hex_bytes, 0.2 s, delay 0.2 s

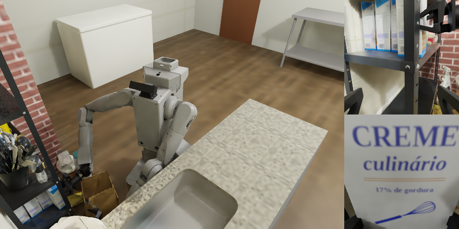R -721 1309 881, -60 9 -80, -80 -1 60, 65. L -548 1410 783, -94 -21 27, 27 1 96, 89. Base. Camera 1402, 0 61 80, 100 0 0

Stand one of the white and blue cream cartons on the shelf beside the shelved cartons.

7D37FB8007FB7F680B71480080080080080080002A8008007FE
